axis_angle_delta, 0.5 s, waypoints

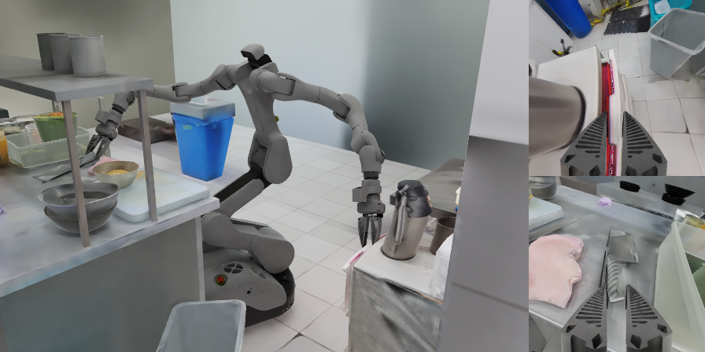R 564 -262 25, 60 33 -73, 62 -77 16, 42. L -222 791 -141, 29 40 -87, 32 -90 -31, 34. Base. Camera 839 1949 683, -44 -83 -34, -88 47 0

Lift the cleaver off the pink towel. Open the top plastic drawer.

right position: 4.3 4.2 0.0; rotation: 0.49 0.50 0.72 7.7; gripper: 4.4
left rotation: -0.22 -0.93 0.28 0.1; gripper: 3.5
